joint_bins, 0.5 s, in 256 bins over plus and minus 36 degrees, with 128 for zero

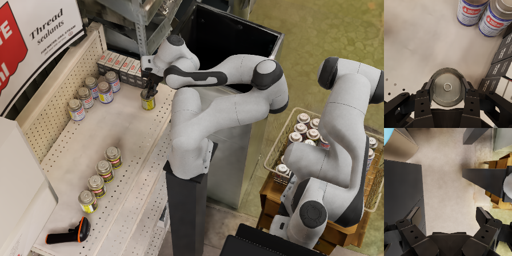R joints 0 -40 -1 -153 -1 112 45, -331 -242 309, 1 1 -100, 100 -1 1, 85. L joints -68 -73 -97 -160 -76 129 -81, 227 534 101, -20 35 -91, 87 49 0, 40. Camera -913 -152 1762, 52 21 -83, 38 -92 0

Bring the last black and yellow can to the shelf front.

128 128 128 128 128 128 128 255 128 127 128 128 127 127 128 163
